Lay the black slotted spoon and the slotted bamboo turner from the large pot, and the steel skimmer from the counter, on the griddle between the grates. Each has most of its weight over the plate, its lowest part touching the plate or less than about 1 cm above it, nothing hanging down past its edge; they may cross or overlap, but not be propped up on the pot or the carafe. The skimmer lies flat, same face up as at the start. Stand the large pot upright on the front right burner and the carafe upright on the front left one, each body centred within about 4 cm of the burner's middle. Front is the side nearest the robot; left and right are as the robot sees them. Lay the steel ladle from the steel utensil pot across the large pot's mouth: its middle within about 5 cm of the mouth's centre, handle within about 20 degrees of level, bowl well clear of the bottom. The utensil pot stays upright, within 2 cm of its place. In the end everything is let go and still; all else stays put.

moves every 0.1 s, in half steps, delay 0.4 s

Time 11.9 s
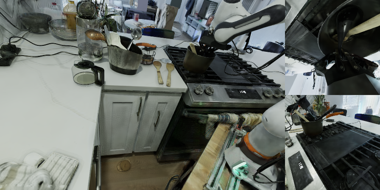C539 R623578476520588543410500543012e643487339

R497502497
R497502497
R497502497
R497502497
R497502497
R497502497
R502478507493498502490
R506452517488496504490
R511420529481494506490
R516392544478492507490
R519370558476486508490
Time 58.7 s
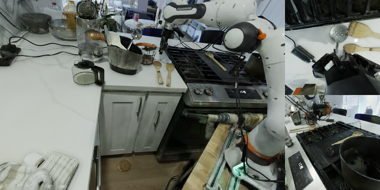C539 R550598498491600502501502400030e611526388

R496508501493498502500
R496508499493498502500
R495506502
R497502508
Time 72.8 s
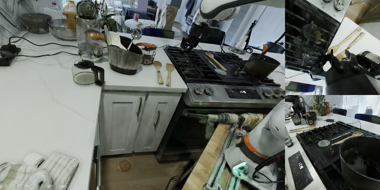C539 R573576449490599508420497440050e638488341

R339500439506474500500
R336504442506474500500
R333506444506474500500
R331506443504474499500
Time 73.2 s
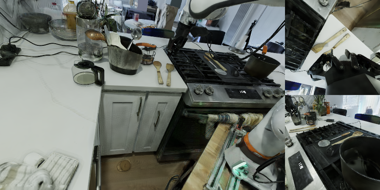C539 R551575435489599508429497429050e634488340

R331504445504474499500
R331504445504474499500
R331504443504476499500
R331504443505476498500
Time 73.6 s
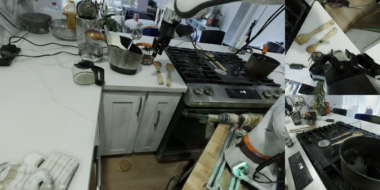C539 R523574422486599507443497418050e625491343

R330506442505478498500
R327508443505478498500
R334516448505484498500
R339520452505488498500
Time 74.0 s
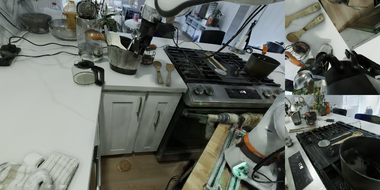C539 R502574412483598505454497411050e615495347

R361524462505494498500
R378524468
R403522480
R424516485505504498500
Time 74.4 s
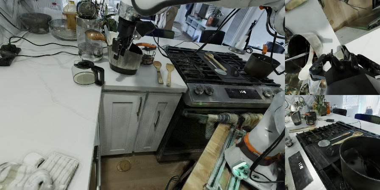C539 R480575402483598504464497407050e602503350

R443510492504504499500
R457506495506504500500
R471504498506504500500
R480502497507502498500
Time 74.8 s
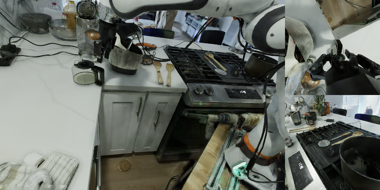C539 R466578397483599503466497406050e591513352

R487502495505502498500
R489502496505502498500
R491502495507502498500
R491504495507502498500
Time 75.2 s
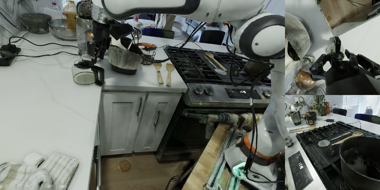C539 R462579397483598503465497406050e586518353

R492504493
R493504495
hold
R500500506
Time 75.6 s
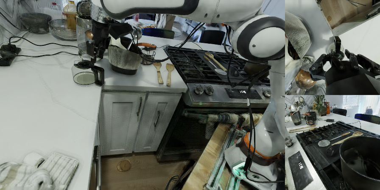C539 R461579396484599505465499406050e585519353

R504500508
R502498505
hold
hold
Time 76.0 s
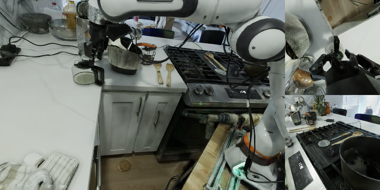C539 R460579395484599506465500406050e585519352

hold
hold
hold
hold
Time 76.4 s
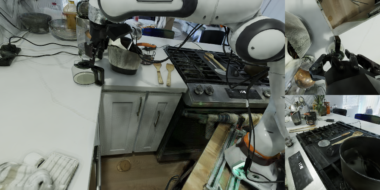C539 R460579396484598507464500407050e584520353

hold
R502522501
R499546502498498499500
R497562503
R492574505
R490566505
R490552505
R492536504
R495524502
R495516502
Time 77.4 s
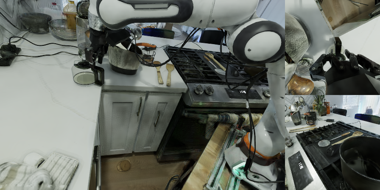C539 R460588396486599506464500407050e583521353

R497514501
R497510501
R497506501
R497504501501498504460
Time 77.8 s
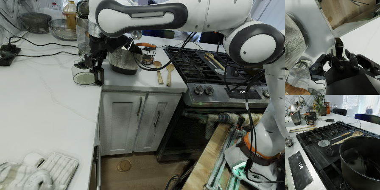C539 R459592397486599506464500407050e583523353

R497504501501498504460
R499506502501498504460
R499506502501498504461
R500506500501498504470
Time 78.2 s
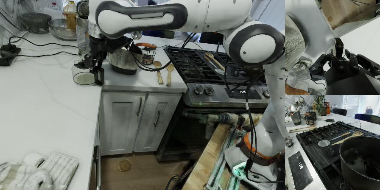C539 R459592397486599506464500407044e583523354

R502506501499496502474
R504506499499498502474
R504506499499498502474
R505506498
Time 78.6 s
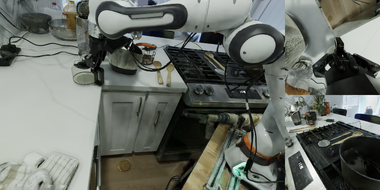C539 R458592397485599506464500407027e583523353

R505506498
R505506498
R504506499
R504506499
